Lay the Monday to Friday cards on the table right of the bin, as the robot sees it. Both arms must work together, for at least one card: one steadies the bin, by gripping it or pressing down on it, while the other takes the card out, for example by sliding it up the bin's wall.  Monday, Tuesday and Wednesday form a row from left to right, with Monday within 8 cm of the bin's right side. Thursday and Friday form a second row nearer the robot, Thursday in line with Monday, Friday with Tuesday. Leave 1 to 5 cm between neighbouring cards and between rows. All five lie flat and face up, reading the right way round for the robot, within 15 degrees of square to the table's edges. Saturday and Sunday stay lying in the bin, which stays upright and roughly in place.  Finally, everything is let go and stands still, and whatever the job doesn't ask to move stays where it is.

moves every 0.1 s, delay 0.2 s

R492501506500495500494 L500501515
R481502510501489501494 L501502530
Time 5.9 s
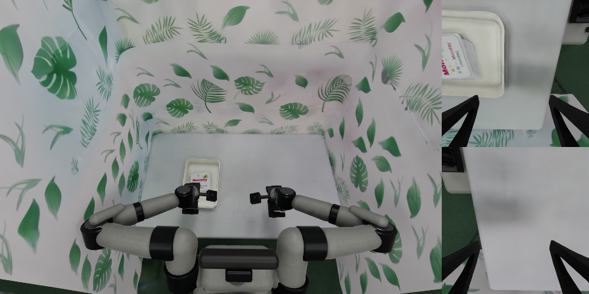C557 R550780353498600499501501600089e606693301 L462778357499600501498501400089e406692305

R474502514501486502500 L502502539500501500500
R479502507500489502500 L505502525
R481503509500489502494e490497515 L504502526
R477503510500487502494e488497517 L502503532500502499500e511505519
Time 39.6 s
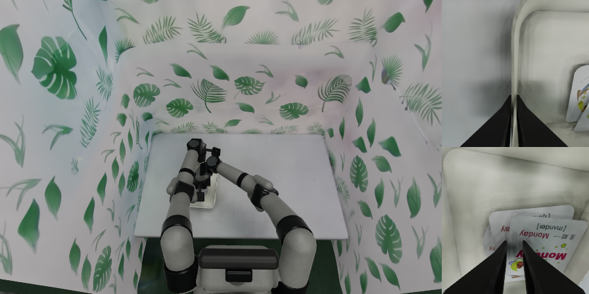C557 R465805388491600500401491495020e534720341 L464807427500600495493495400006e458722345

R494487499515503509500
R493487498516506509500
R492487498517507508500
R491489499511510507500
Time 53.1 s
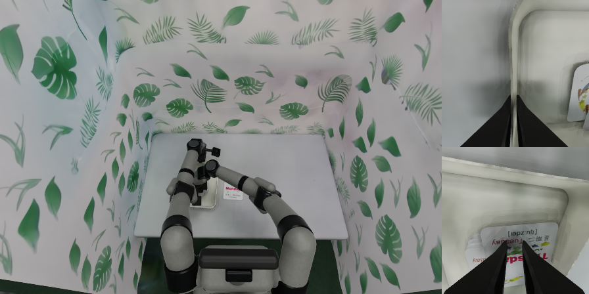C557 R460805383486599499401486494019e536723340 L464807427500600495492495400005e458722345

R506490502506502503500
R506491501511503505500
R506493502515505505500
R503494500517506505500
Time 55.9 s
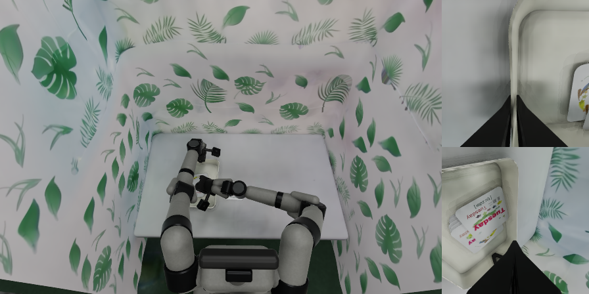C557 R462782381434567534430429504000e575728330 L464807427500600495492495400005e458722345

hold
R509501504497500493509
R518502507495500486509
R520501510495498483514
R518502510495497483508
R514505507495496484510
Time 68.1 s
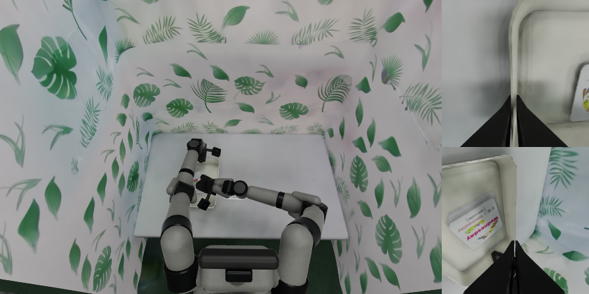C557 R465780381433565535432427504001e577728329 L465807427500600495492495400005e458722345

R540502496500498502500
R535500495500498502500
R536501497500499502500
R537501497500498503500
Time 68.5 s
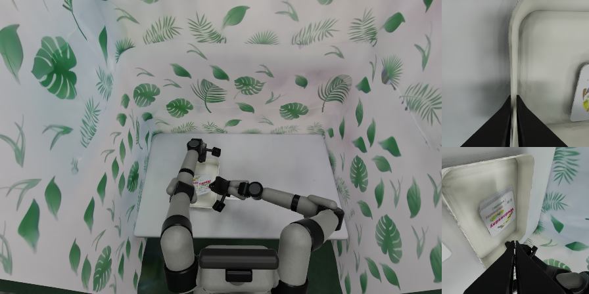C557 R481782380430563534434425504001e588723323 L465807427500600495492495400005e458722345

R534501497
R535502498500499501500
R536501497500498502500
R532501498
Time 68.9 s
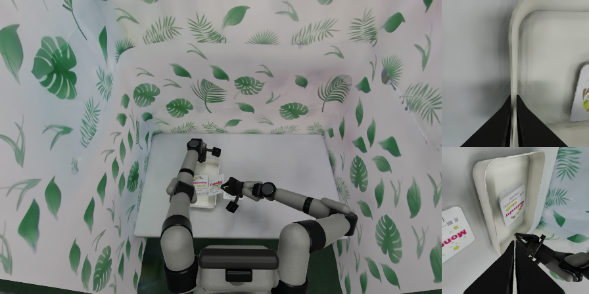C557 R494782379428561533437423503001e595718317 L465807427500600495492495400005e458722345

R533503499499499501500
R536503499
R531504499500499501500
R534505500
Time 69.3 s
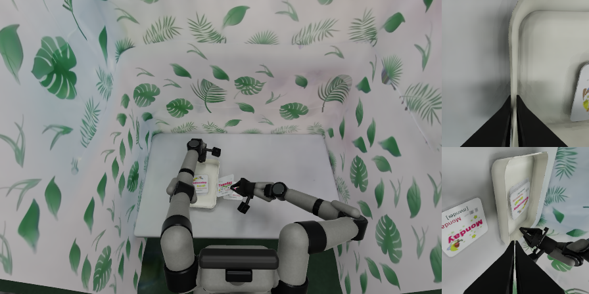C557 R506782378425558532439420503001e599713313 L465807427500600495492495400005e458722345

R535504500
R528504499499499501500
R531507500
R533506500
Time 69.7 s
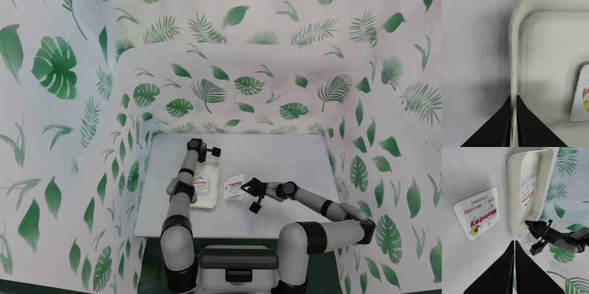C557 R518782378424557532440420502001e602710309 L465807427500600495492495400005e458722345

R526506498
R528513499
R529518499
R530521500e504516494
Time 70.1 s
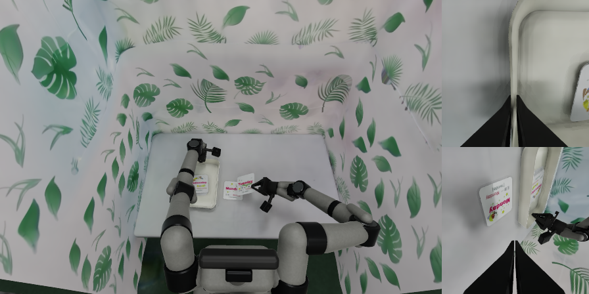C557 R529784380424557533441420502001e604708307 L465807427500600495492495400005e458722345

R525525498e503521494
R522530495
R518529492497499500500
R509522492
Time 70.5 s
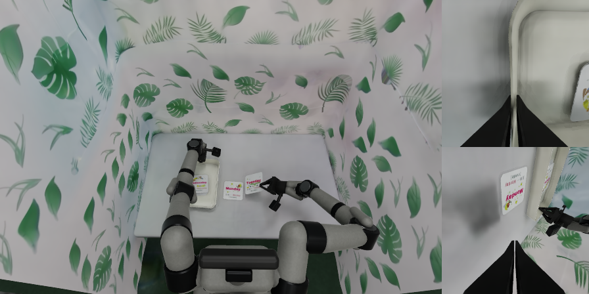C557 R540790383425556534440420500001e604713306 L465807427500600495492495400005e458722345

R503516497
R503511498499499500513e501518494
R501509494498499500513e503517491
R502511490497499493530
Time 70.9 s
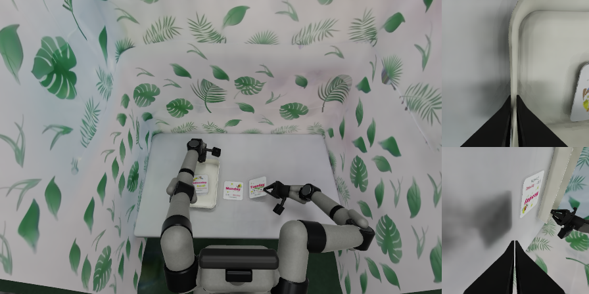C557 R545797382424556533441420500002e604717307 L465807427500600495492495400005e458722345

R508516490497499485522
R512518493498499482513
R514519499500499482500
R519514499500500483500
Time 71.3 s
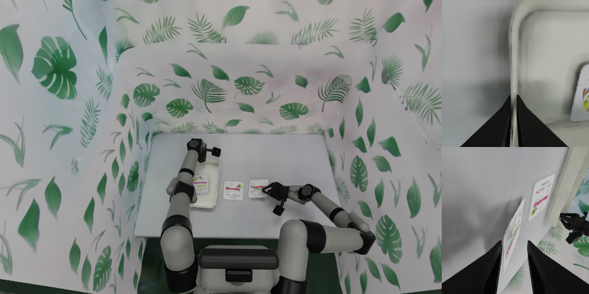C557 R546801381431565532432426502032e605720305 L465807427500600495492495400005e458722345

R520507497500500484500
R510481499500500484500
R499460500500500484500
R494465502501499491500
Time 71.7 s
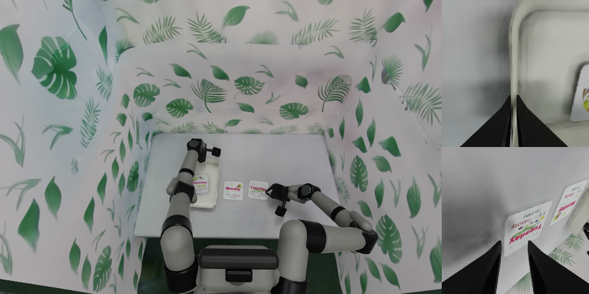C557 R552804380447579531417444503033e605716304 L465807427500600495492495400005e458722345

R502487502501499496500
R507507495
R504508494
R503506494
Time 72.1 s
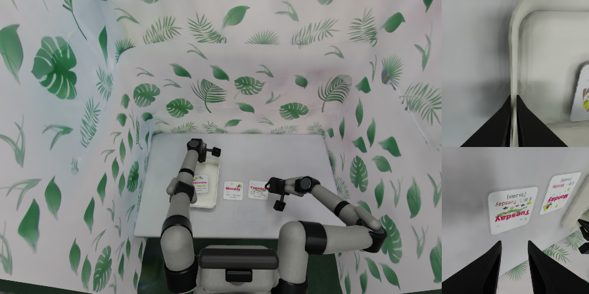C557 R549792382455583533412452501033e607707304 L465807427500600495492495400005e458722345

R503506494
R503505496
R501503497
R500502498
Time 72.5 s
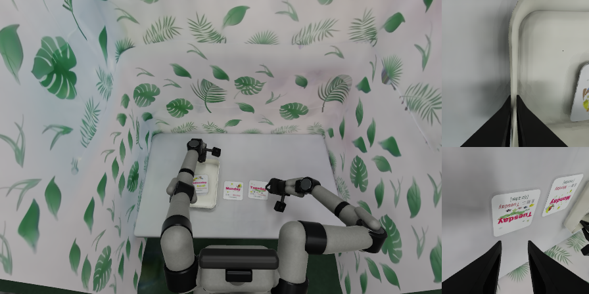C557 R550794382455583532412452501033e607707303 L465807427500600495492495400005e458722345

R500501498
hold
hold
hold
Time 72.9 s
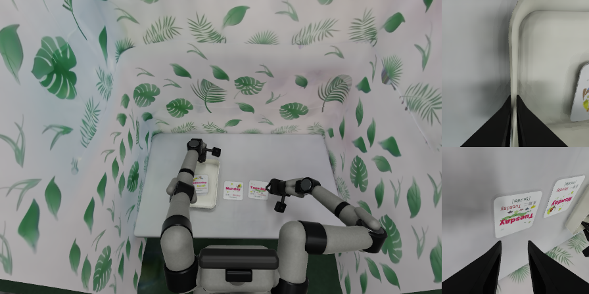C557 R550794381456584532412453502033e607707303 L465807427500600495492495400005e458722345

R485498501
R471497503499500499500
R459493505
R467490507501500501500
R471490509
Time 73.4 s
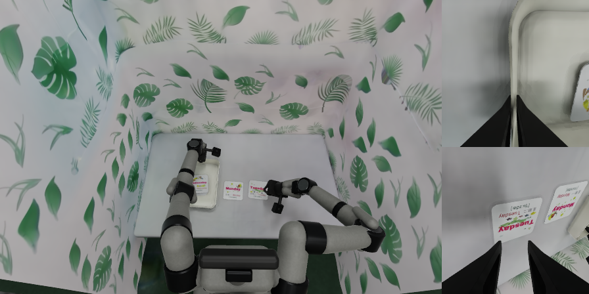C557 R546796380458586529410456503033e606709305 L465807427500600495492495400005e458722345

R468492509501501499500
R460491509500500499500
R456489508500499499500
R458490510500500499500
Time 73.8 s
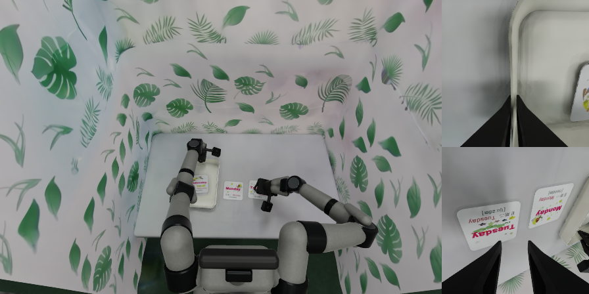C557 R534795381460587528409458504033e603712309 L465807427500600495492495400005e458722345

R463491508500500499500
R463492508499500499496
R464493509499500497500
R469494509499500498500
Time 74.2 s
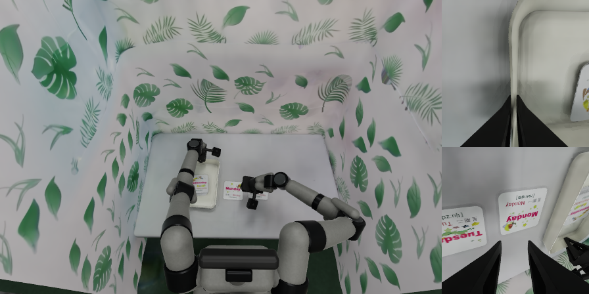C557 R519793383462589525408460502033e598717315 L465807427500600495492495400005e458722345

R465492508499499499500
R465494509498499497500
R473495507498500497500
R467493505498498498500
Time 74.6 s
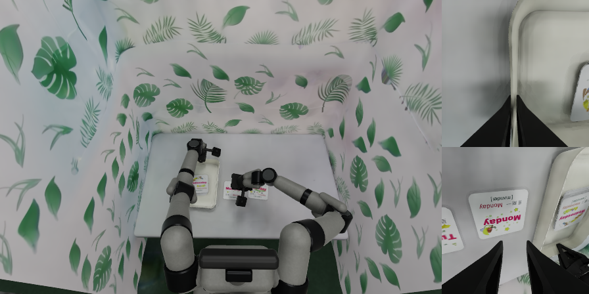C557 R507792385467592522406465503030e590721322 L465807427500600495492495400005e458722345

R466495505497498496500
R463496506496497495500
R458493504496495495500
R463493505496496494500
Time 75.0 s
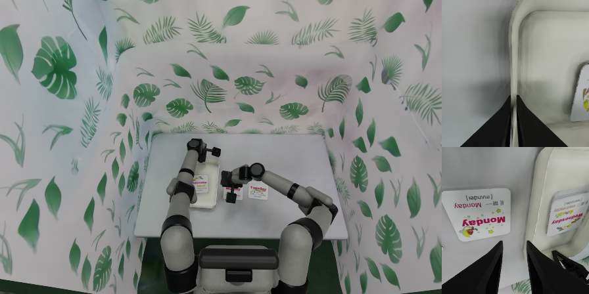C557 R497793387473595517404472503030e580724329 L465807427500600495492495400005e458722345

R465494505496496494500
R468501505496494494500
R472507505496493494500
R480506503497494496500
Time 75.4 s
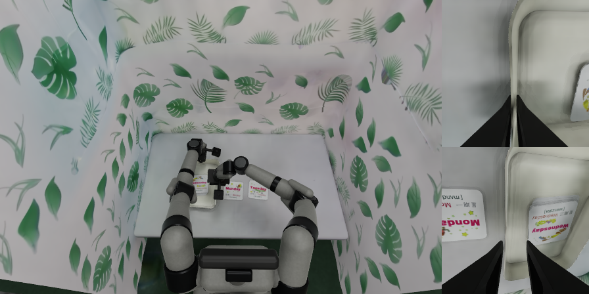C557 R484793388481598509402481499030e566724337 L465807427500600495492495400005e458722345

R485504505499495497500
R488504505499496498500
R493507505499497497500
R490504503499497499500
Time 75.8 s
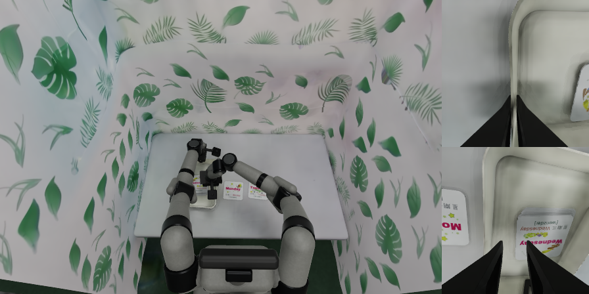C557 R478798388488599502401488491030e552724340 L465807427500600495492495400005e458722345

R490502502500497500500
R492501503500498500500
R492501502
R492501501499499501500
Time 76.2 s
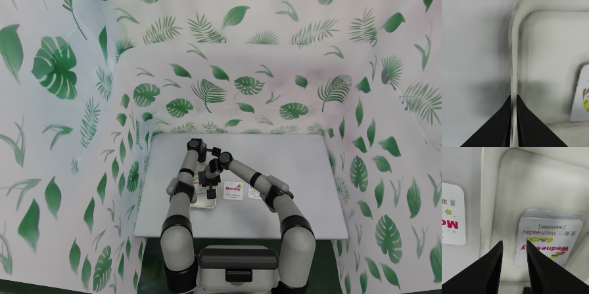C557 R477801389494600501401494487030e546724341 L465807427500600495492495400005e458722345

R493502501499499501500
R493502501499499501500
R493500501
R493498500
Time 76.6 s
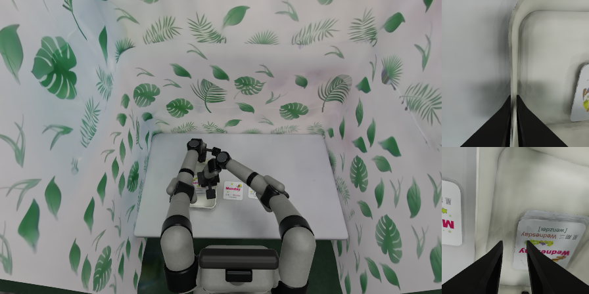C557 R476803390496600500401496485030e542724341 L465807427500600495492495400005e458722345

R495497501
R496498501
R496498501
R496498501
